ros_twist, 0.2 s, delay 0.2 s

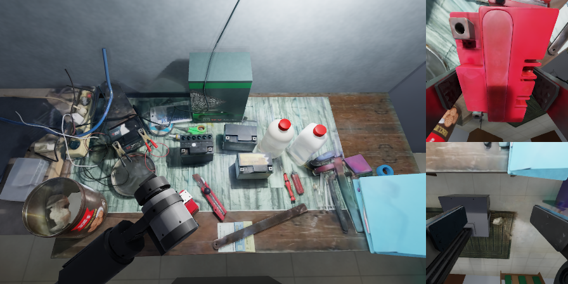R 290 -401 166, 0 2 -100, 2 -100 -2, 86. L 480 170 105, 0 1 -100, -73 -68 -1, 71. Camera 403 74 773, 41 -1 -91, -1 -100 1

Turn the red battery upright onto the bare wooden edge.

right_twist: {linear: {x: 0.031, y: 0.042, z: 0.000}, angular: {x: 0.07, y: 0.04, z: -0.23}}
right_gripper: {position: 0.086}
left_twist: {linear: {x: -0.052, y: -0.006, z: -0.003}, angular: {x: 0.00, y: 0.03, z: 0.70}}
left_gripper: {position: 0.029}
